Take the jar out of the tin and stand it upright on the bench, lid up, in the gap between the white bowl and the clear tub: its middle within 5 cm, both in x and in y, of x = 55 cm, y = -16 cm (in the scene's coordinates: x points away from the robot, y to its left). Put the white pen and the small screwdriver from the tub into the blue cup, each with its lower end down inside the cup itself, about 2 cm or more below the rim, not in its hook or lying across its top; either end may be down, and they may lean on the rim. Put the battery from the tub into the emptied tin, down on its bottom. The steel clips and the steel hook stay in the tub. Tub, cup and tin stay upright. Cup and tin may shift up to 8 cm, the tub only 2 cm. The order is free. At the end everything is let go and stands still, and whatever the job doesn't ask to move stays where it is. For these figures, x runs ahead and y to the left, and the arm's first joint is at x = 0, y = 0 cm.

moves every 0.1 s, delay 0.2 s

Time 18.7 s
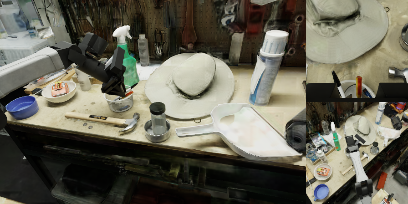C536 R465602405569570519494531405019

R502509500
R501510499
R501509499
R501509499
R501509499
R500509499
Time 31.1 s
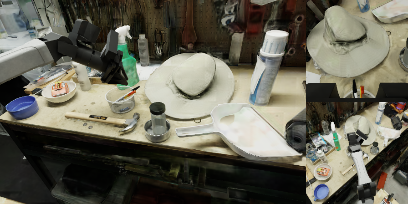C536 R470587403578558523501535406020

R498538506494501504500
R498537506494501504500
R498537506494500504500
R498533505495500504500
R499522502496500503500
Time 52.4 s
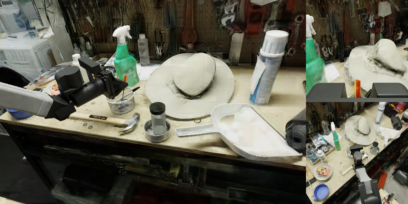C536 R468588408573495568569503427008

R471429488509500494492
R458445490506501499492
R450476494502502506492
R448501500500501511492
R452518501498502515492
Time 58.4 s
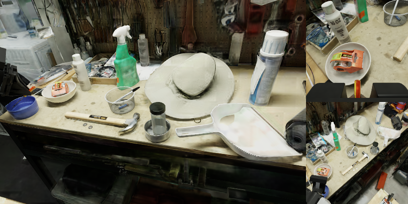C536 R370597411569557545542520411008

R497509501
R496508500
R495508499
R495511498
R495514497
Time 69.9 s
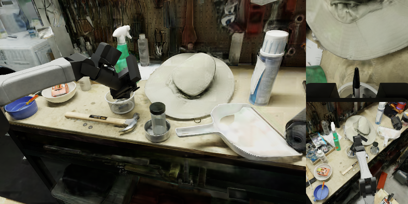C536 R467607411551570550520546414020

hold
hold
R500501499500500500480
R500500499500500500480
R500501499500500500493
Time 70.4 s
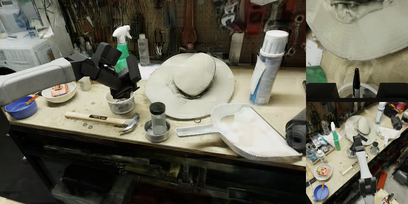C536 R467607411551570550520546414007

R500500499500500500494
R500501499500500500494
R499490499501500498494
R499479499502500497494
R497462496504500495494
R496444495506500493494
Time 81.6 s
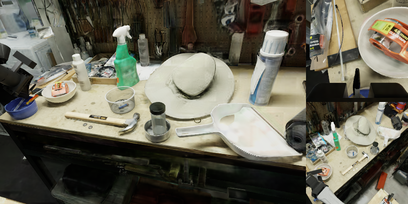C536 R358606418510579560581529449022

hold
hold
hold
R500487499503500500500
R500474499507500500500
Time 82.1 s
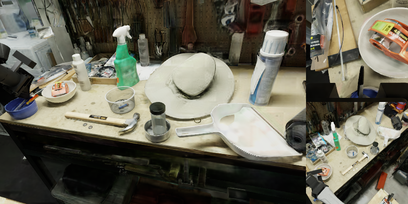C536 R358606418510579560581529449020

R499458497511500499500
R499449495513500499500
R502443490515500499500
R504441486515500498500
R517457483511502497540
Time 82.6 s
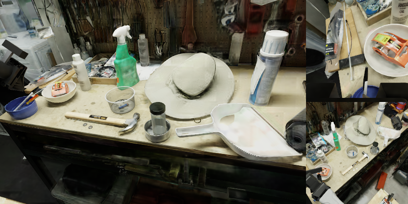C536 R358592417511571569581534452020

R529475481507504495540
R539492481503506494539
R531506487499504495517
R532510488497504495500
R536512487497504494500
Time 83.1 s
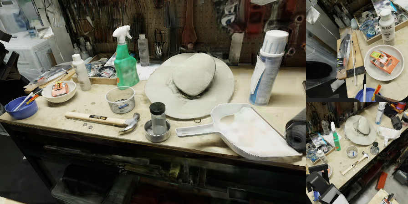C536 R365573410517558579580539454071

R544512483498506493500
R534509487498504494500
R533508486498503494500
R536509485498504494500
R543511482497505493500
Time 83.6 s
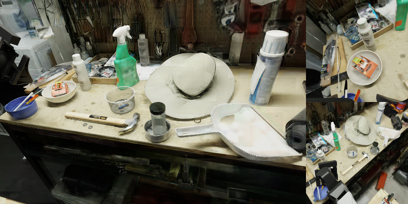C536 R379575405527558577578533448073

R533510486497503495500
R532510487498503494500
R535510485498503494500
R542511481497505494500
R532509485497503495500
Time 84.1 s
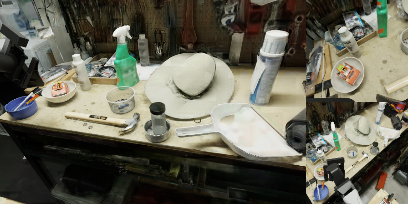C536 R392577400536556574576529441073

R530509486497502495500
R533510486498502495500
R540511482498504494500
R531511485497503496500
R530512486496502496500
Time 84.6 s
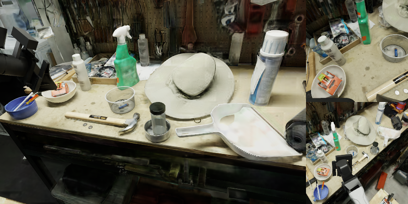C536 R409578393548553570571523434073

R533512486497502495500
R541514483497504495500
R531518486495502497500
R531521487495502498500
R535523488495502497500
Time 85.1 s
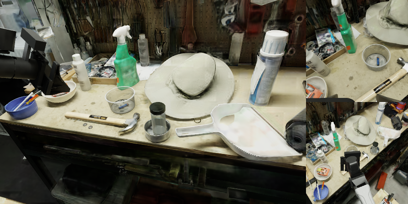C536 R421577387556549567568519429073

R542526484494504497500
R532528487493503499500
R532528487494502499500
R535525487495503498500
R542526483495504498500
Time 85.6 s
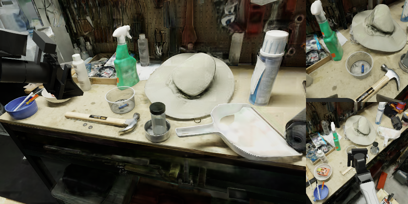C536 R434577382564545562564514424073

R532527487494503500500
R533526488494503499500
R537521488495503498500
R544519484496504497500
R536516487496503498500
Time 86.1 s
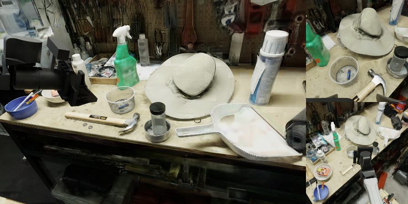C536 R448581376571543556558510419073

R537510489497503496500
R541504490498503494500
R548505487498504493500
R539509488498503496500
R536512488497503497500
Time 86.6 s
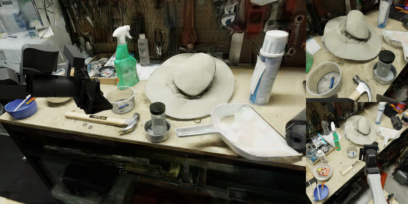C536 R462584370577540550552506415073

R534510491497503497500
R536507491498503496500
R533508490498503496500
R529509490498503497500
R522509493497501499500
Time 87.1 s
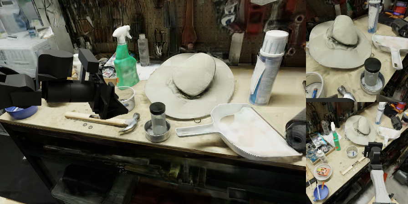C536 R472585365581536545547503412073

R520508495497501499500
R520507495498501498500
R519509495498501499500
R520511494498501499500
R520511494497501499500
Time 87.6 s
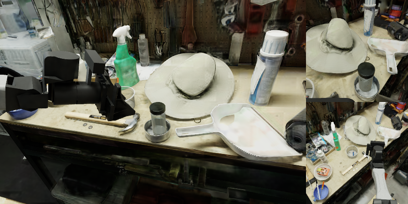C536 R476585364583535544546502411073

R520509494497501499500
R518509495
R515508496
R513509497
R512509498
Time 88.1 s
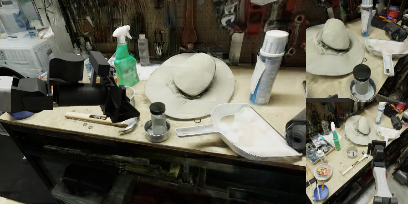C536 R479586363584534542545501410073

R512509498
R512509498
R509510497
R505506498
R502500500
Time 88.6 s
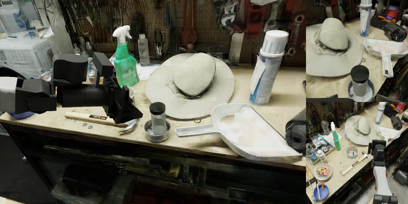C536 R482588362584536541544500410073

R501497502
R500497502
R500499502
hold
hold
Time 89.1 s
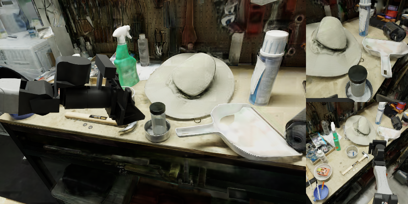C536 R483588361584535541544499410073

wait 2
R508511504501501500500
R517521508
R522529510
R521531509
R517521507
R516509506
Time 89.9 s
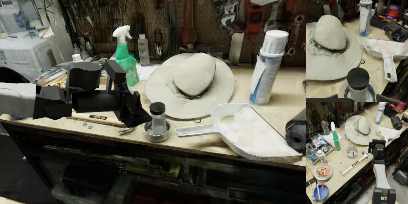C536 R489594364584534541544499410073

R515502506
R514500505
R509503503
R507505502
R507506502
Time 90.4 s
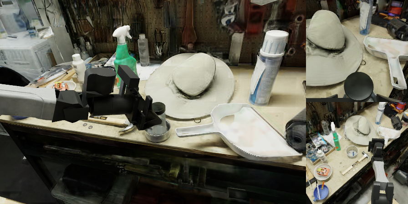C536 R495599368584534541544499410073

R508506502
R507506502
R506508501
R505507501
R502506500
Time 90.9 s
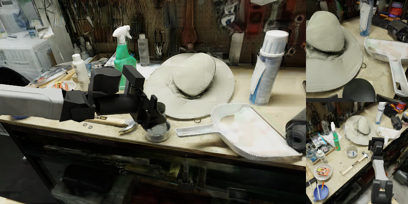C536 R498599369585533541544499410073

R501505498
R500504498
R500504498
R499505498
R499505498
R500505498
R500504498
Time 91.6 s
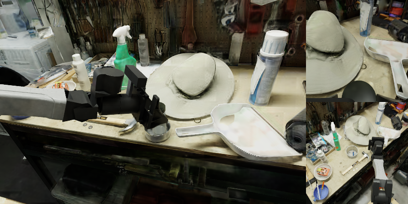C536 R499600370585533541544499410073

R500503499
hold
hold
hold
R500500499500500500460
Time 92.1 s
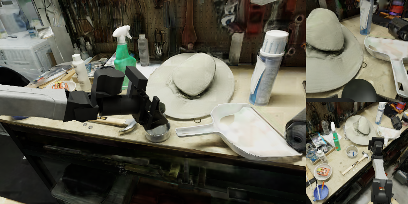C536 R499601370584535541544499410073

R500500499500500500460
R500500499500500500460
R500500499499500500460
R500501499499500500460
R500500499499500500460
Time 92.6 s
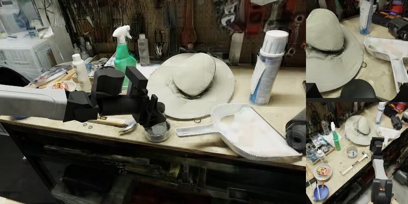C536 R499601370584535541544500410046

R499489499500500498490
R498479499501500496490
R496463498503500494490
R494448497504500491490
R490425495505500487490
R490426495505500488490
R486411494507500485490
R488429495505500488490
R477431502505497488490
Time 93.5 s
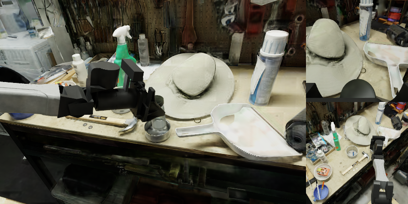C536 R498592369586529542544500410046

R466431508506495488490
R456441517505493489490
R452449525505491490490
R448461533504489492490
R460473525502491495490
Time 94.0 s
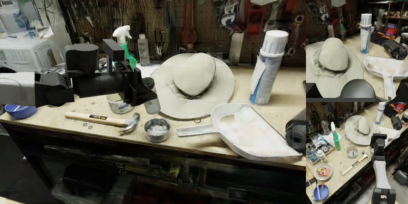C536 R490574371587518546546500411046

R462479522502491496490
R460479522502491496490
R453477525502490495490
R460471523503491494490
R459469523504491494490
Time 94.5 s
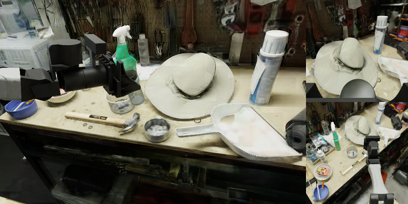C536 R478575380582520554555500417046

R458471522504491494490
R453475524504490494490
R461476520503491495490
R460476520503491495490
R459476520503491495490
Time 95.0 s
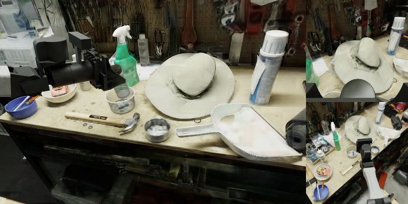C536 R467574389576518562563500422046

R453477523503490495490
R460476519504492495490
R461476518504492495490
R460476518504492495490
R455477521504490495490
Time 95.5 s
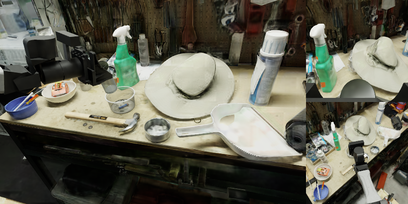C536 R454575399569518570571500430046

R461476517504492495490
R461476516504492495490
R460477516505492495490
R455477520505491496490
R462478515504493496490
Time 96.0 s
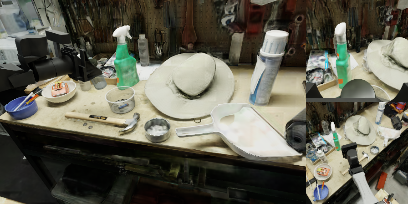C536 R442575408561518577578500438046

R465484515503493497490
R466491515502494498490
R465496517501493498490
R470511516499494500490
R480525513497496501490
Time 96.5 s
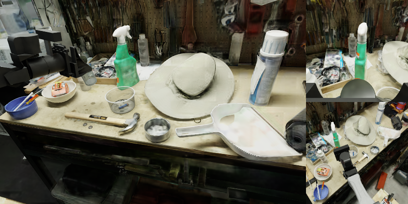C536 R431575416554517582583500445046

R489531509495498502490
R493542507493499504490
R494542507492499504490
R494538506493499503490
R493525504496499502490
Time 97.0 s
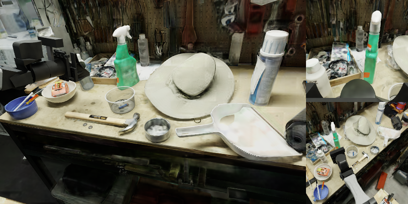C536 R426584421550523583586500448046

R493518503497499501490
R493513503498499501490
R493515504497499501490
R493514504
R493511504
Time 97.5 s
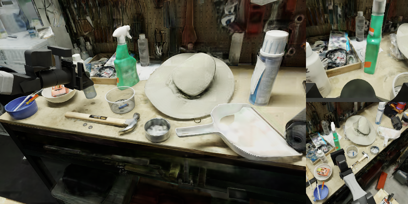C536 R427596422549531582586500448046

R493506503499499500490
R493504503
R493505503499499500490
R493507503
R493507503
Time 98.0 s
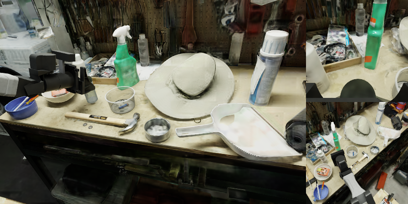C536 R427600422548534581586500448046

R493504503
R492502503
R492502502
R492502502
R492502502
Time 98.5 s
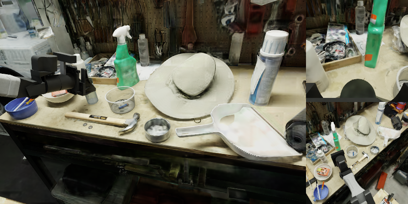C536 R427601422548535580586500448046

R492502502
R493503501
R495502500
R497502499
R498502499
R498502499
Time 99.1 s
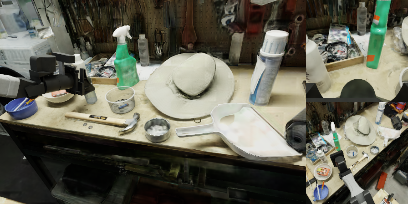C536 R426601423548533581586500449046

R498502499
R498502499
R498502499
R498502499
R498502499
R498502499
R498502499
R498502499
R499502499
R500502499
R500502499
R500502499498500501527
R500502499498500501527
